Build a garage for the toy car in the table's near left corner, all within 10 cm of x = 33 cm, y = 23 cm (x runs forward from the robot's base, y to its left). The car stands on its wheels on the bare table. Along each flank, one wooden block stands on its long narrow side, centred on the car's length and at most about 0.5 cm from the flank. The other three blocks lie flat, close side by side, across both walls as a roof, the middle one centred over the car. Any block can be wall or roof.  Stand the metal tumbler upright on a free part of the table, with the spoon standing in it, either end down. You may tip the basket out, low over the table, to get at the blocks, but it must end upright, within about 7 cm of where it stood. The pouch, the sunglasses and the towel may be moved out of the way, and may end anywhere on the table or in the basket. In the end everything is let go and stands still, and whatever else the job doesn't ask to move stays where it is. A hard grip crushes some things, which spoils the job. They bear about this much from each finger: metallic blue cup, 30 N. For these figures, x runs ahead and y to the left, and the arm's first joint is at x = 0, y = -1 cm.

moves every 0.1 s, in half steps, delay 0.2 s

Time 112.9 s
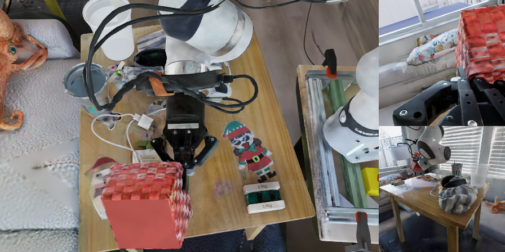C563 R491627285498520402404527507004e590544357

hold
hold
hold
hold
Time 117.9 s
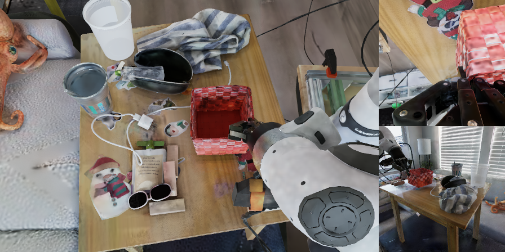C563 R526640325494572569401489504004e649606279

R502518499500496503497e516468518
R502518499501496502497
R503518495
R502512493
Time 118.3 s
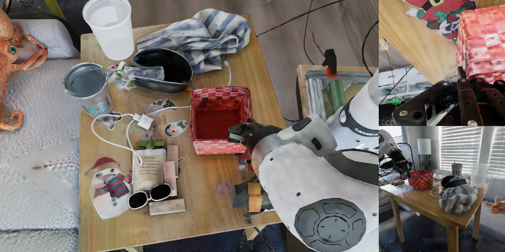C563 R526643326494570571401488503004e650606279

R502506493
R502502493
R502502493
R502502493
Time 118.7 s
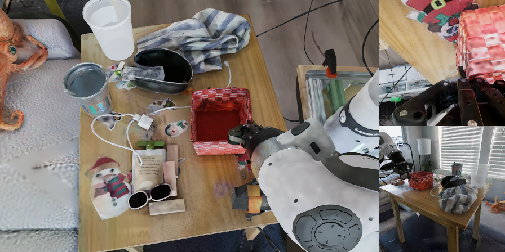C563 R526644326493569572401488502004e651606280

R503502495
R502502496
hold
hold
